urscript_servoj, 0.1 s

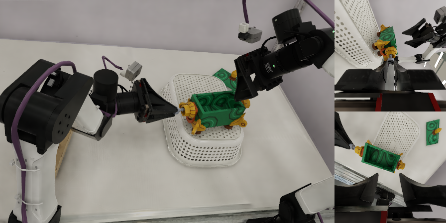R joints 17 75 83 -63 -8 -10, 279 -196 246, 49 29 -82, 51 -86 0, 67. L joints -27 103 40 62 52 -75, 283 -12 167, 20 -98 -1, -23 -5 97, 20. Camera -249 190 731, 66 -24 -71, -15 -97 19
servoj([0.3018, 1.3144, 1.4478, -1.1005, -0.1347, -0.1796]) # right
rq_move(66) # right
servoj([-0.4718, 1.8053, 0.6927, 1.0889, 0.9018, -1.3032]) # left
rq_move(198) # left

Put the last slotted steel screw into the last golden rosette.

rq_move(67) # right
servoj([-0.4818, 1.8050, 0.6824, 1.1131, 0.8877, -1.3097]) # left
rq_move(255) # left
